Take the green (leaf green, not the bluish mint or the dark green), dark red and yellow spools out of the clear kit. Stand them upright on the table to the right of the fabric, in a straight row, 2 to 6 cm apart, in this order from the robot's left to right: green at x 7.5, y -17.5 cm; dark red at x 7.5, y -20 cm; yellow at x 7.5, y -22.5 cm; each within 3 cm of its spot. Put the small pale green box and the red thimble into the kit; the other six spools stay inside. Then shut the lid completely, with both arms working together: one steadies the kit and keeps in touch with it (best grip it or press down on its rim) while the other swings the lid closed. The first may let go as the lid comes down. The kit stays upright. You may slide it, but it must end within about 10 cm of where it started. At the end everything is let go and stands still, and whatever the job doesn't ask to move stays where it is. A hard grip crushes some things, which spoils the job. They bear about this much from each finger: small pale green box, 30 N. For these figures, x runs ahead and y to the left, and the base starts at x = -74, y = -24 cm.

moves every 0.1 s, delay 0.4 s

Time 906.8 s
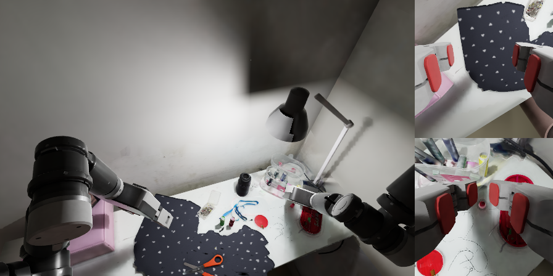C546 R591682341520585548591502458024e610549299 L459658313507598521593501464106e428608272 E500547

hold
hold
hold
hold
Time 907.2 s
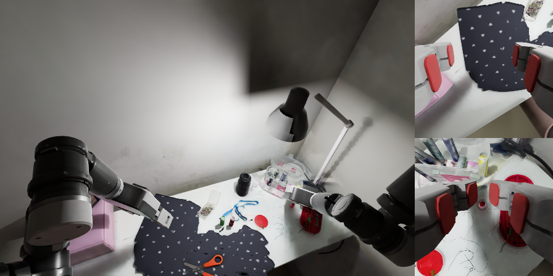C546 R591682341520585548591502458024e610549299 L459658313507598521593501464105e428608272 E500547

hold
hold
hold
hold
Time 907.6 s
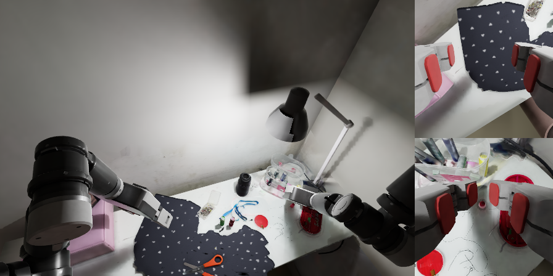C546 R591682341520585548591502458024e610549299 L459658313507598521593501464104e428608272 E500547

hold
hold
hold
hold
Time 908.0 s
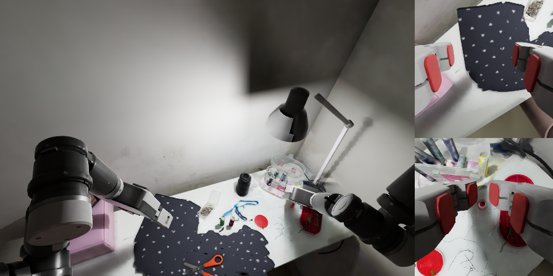C546 R591682341520585548591502458024e610549299 L459658313507598521593501464106e428608272 E500547

hold
hold
hold
hold
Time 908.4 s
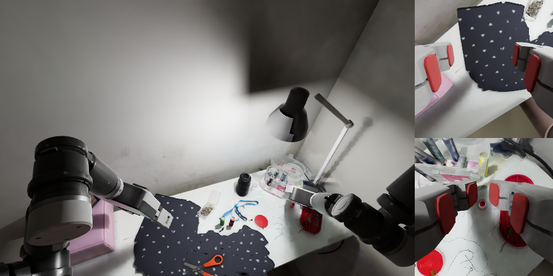C546 R591682341520585548591502458024e610549299 L459658313507598521593501464105e428608272 E500547

hold
hold
hold
hold
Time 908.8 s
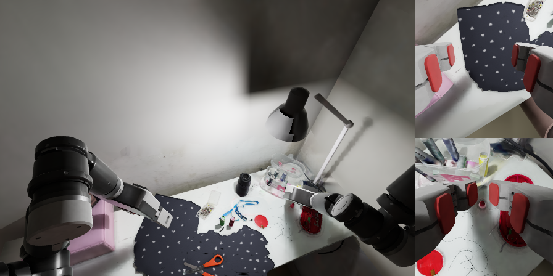C546 R591682341520585548591502458024e610549299 L459658313507598521593501464104e428608272 E500547

hold
hold
hold
hold
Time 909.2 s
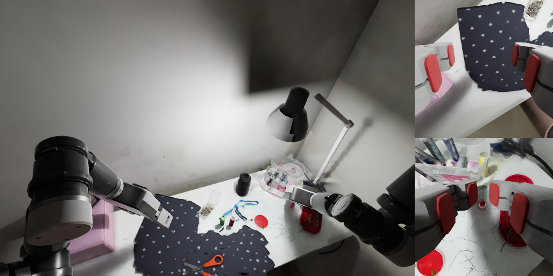C546 R591682341520585548591502458024e610549299 L459658313507598521593501464105e428608272 E500547

hold
hold
hold
hold
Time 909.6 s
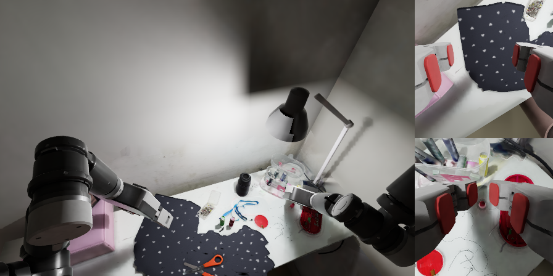C546 R591682341520585548591502458024e610549299 L459658313507598521593501464105e428608272 E500547

hold
hold
hold
hold
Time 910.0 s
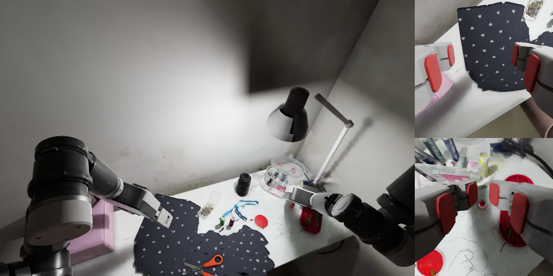C546 R591682341520585548591502458024e610549299 L459658313507598521593501464104e428608272 E500547

hold
hold
hold
hold
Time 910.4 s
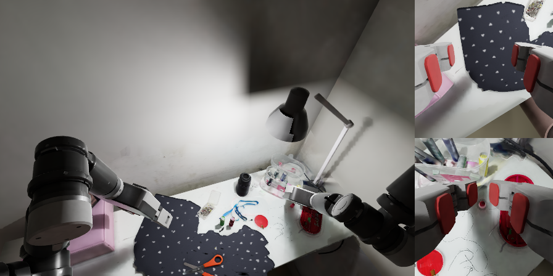C546 R591682341520585548591502458024e610549299 L459658313507598521593501464105e428608272 E500547

hold
hold
hold
hold
